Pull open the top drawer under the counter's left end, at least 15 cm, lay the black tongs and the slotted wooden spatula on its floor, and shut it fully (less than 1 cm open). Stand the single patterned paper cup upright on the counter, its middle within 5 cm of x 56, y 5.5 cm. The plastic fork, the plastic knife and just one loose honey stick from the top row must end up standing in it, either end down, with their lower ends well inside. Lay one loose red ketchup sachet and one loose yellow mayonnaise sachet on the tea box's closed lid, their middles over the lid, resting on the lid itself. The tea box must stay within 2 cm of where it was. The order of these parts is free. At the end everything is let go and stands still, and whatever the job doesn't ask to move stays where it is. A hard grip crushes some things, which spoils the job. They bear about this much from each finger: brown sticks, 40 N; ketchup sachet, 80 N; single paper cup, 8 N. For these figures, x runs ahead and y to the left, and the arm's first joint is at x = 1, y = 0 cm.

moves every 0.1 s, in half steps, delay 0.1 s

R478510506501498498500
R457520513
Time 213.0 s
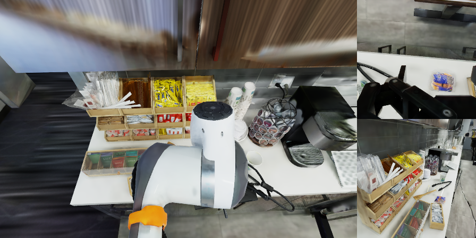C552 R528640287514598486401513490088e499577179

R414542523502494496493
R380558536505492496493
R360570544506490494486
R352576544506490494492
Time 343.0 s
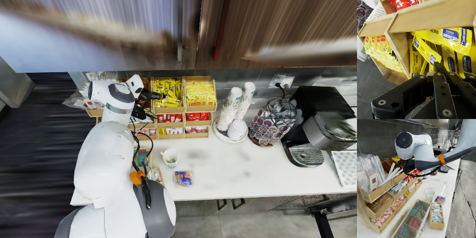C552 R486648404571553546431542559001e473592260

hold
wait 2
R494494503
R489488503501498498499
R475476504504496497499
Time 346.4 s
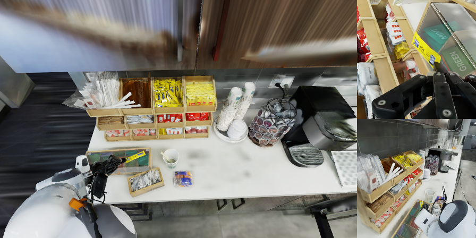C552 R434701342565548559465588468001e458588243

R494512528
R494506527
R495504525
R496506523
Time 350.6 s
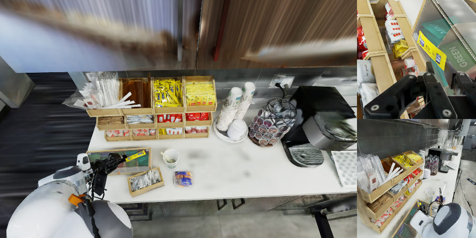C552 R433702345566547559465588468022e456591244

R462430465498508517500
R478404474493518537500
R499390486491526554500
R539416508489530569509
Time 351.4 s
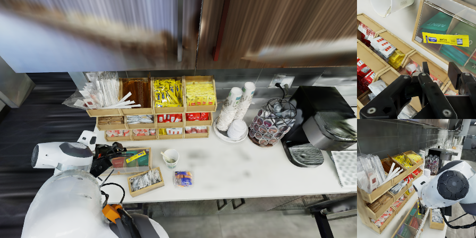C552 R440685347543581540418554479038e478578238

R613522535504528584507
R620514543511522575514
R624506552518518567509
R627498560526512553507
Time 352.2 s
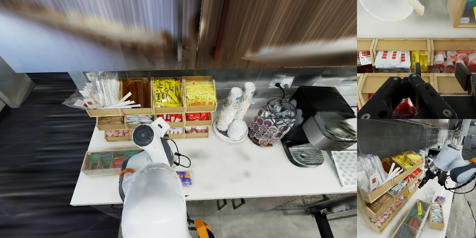C552 R479684367499584554400500497052e496574236

R571504557529496502500
R546508548523496499500
R537506545521496500500
R540502563527496501500
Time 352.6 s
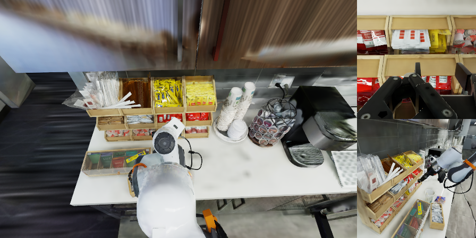C552 R489683374497576565400500496052e498576241

R548498583533496502500
R538498601536496501500
R523502611536496501500
R503508602530496503500
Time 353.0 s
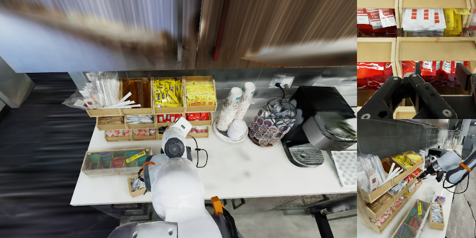C552 R497680383497565576400500496052e500579248

R490510588524496502500
R490510563515496501500
R494508545511498501500
R495504529506498501500
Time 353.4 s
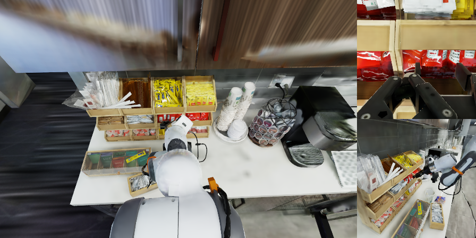C552 R496681391496558581400500495052e501584256

R496504520506498501500
R495504518
R494506515
R495508513
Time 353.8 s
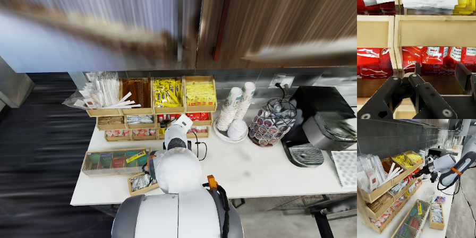C552 R496680393496557582400500494052e501585258

R497508510
R501504507
hold
hold
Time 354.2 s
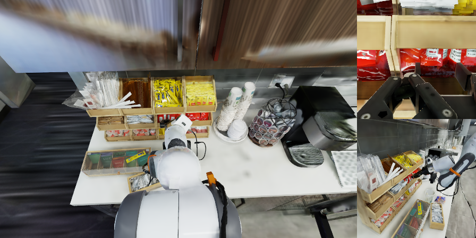C552 R495682395495556583400500494052e501586260

R499496497
R497498496
R497498496
R498498495
R500498496
R500498496
R500498496
R500498496
R500502500
R500506504502500501500
R500512516504500500500
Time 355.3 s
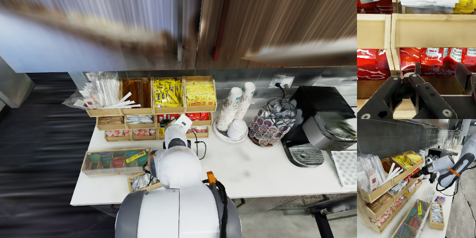C552 R495681395495556583400500494052e501586260

R499520527507500499500
R499528536509500500500
R500534546509502500500
R499536552509502500500
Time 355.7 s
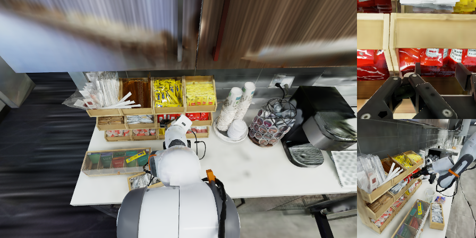C552 R495683396494554584400500493052e501588262

R500536555507502499500
R500532555
R500528555
R499522547
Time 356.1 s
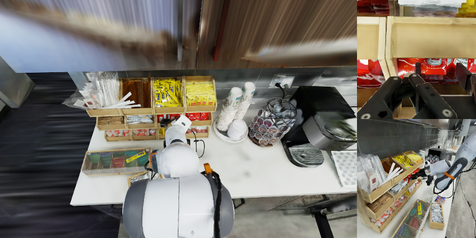C552 R495687401494552585400500493052e501593268

R499520543
R499518536
R498516529
R498514524
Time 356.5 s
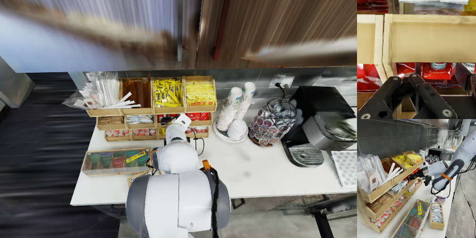C552 R495689406494551586400500492052e501596271

R498512517
R499512515
R498512512
R498512512
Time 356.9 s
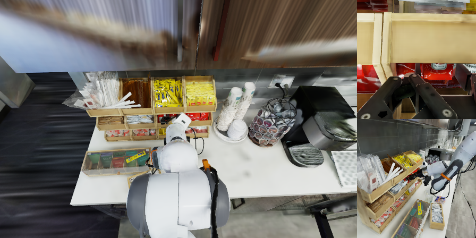C552 R495689407494551586400500493052e501597272

R498510512
R500510509
R502508505
R504504502
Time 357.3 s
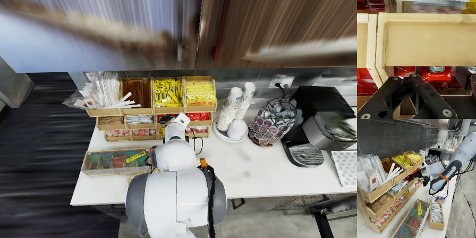C552 R494690408494551586400500494052e500598273

R505502498
R505500498
R505500498
R505498498
R505498498
R505498498
R505498498
R505498498
R505500498
R505500498499500502460
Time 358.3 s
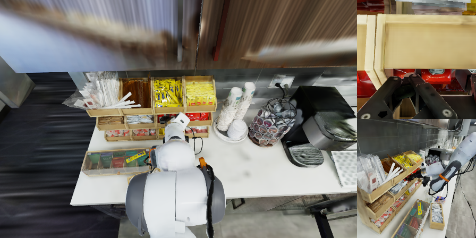C552 R494690408495551586400500494052e500598273

R505500498499500502460
R504500497499500502460
R495500497499500502461
R493500496499500502465
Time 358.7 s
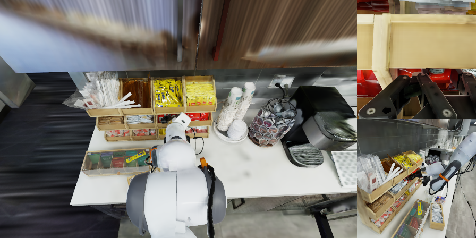C552 R495690409495551586400500494034e500598273

R493500496499500502466
R493500496499500502467
R493500496
R493500496
R493500496
R493500496
R493500496
R493500496
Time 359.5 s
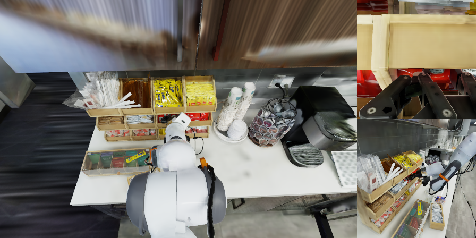C552 R495690409495551586400500494033e500598273

R495500497
R496500498
hold
hold
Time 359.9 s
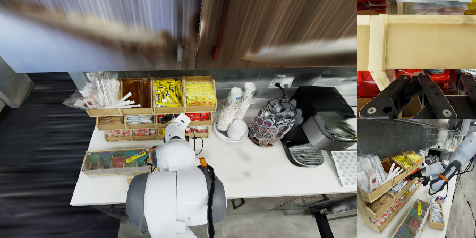C552 R494690408495551586400500494033e500598273

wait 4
R496496495
R492492493
R488484489
R483476486
R480468482
R478464479501498498490
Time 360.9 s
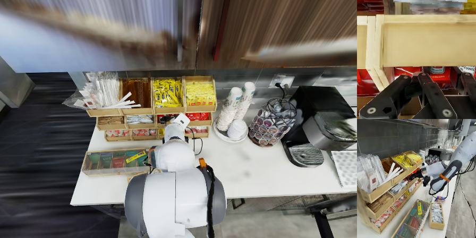C552 R493689407495551586400499495033e499597272

R476460478
R473458474
R471458475
R473460474
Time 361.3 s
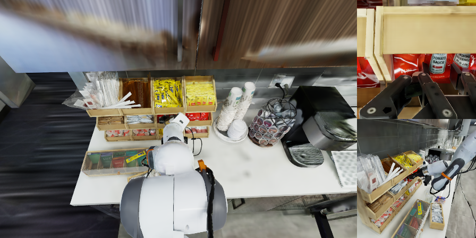C552 R492685405494551586400498494033e499594269

R491466479
R505470482
R514472487
R516474488
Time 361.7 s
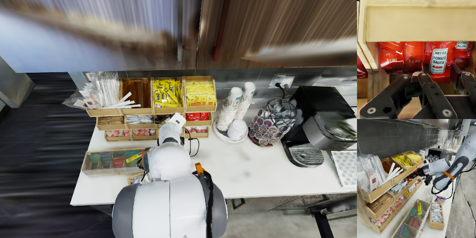C552 R487681401493550586400498493033e497590265

R513476489
R512478486
R514480487
R512482491
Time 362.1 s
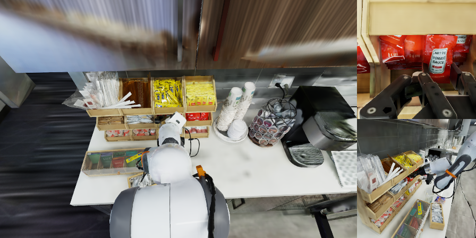C552 R488679399493551586400498493033e497588263

R512484495
R512486500
R512490502
R511490504
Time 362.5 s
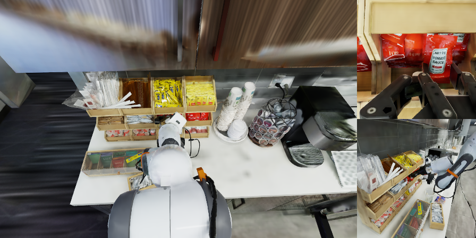C552 R488678398493551586400498493033e497587261

R511490506
R512490507
R511490506
R506492506
R504496505
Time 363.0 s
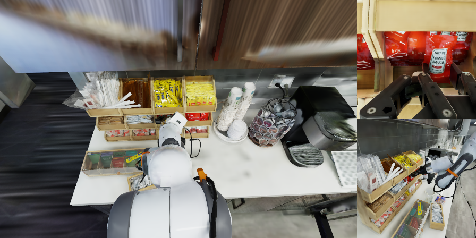C552 R489677398494551586400499494033e497587261

R500498504
R500496504
R500496504
R500496504
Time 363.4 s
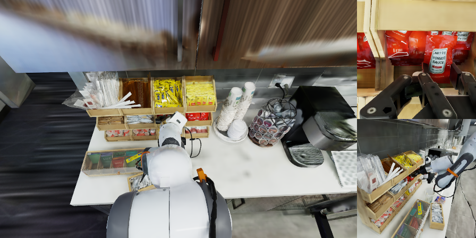C552 R489677398494551586400500494032e497586260

R500496504
R500496504
R500496504
R500496504
R500496504
R501496503
R500494500
R498492495
R500490488
R499490481498500499490
R499488472496500500490
R497488460489500499490
R497488448482500499490
R497490435470500497490
R499498424460500498490
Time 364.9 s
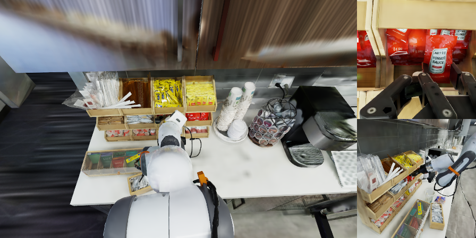C552 R489675396495555583400500494032e497584257

R502504417451500498490
R504512413445500497490
R504520411440500497490
R500524413439498494490
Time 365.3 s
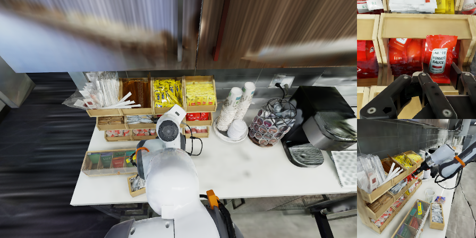C552 R489674386496575565400500494032e499578246

R460528414442492493490
R421532415445486492490
R381536421455482494490
R358536426464478494490
